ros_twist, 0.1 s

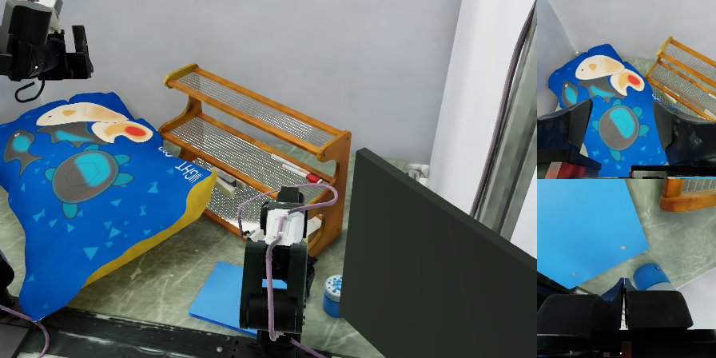R 153 -323 58, 26 -1 -96, 81 -53 23, 0. L 296 199 456, 95 10 -30, 13 -99 5, 88. Camera -710 -437 1030, 77 17 -61, 21 -98 0

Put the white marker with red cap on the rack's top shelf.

right_twist: {linear: {x: -0.035, y: -0.039, z: -0.009}, angular: {x: 0.04, y: -0.01, z: -0.11}}
right_gripper: {position: 0.000}
left_twist: {linear: {x: 0.000, y: 0.000, z: 0.000}, angular: {x: 0.00, y: 0.00, z: 0.00}}
left_gripper: {position: 0.088}
